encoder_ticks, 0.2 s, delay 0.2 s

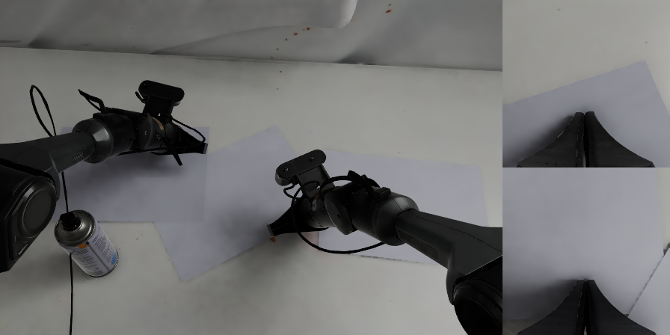R joints 35 117 -65 0 17 0, 379 -61 13, 37 23 -90, 52 -85 0, 0. L joints -13 127 -80 -5 15 4, 512 193 14, 54 -11 -84, -21 -98 -1, 0. Camera 15 -8 725, 53 6 -85, 10 -99 0
2441,3381,1304,2051,2241,2049,0,1904,3491,1139,1994,2214,2091,0

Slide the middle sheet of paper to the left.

2442,3385,1301,2048,2250,2052,0,1906,3467,1190,1894,2235,2238,0
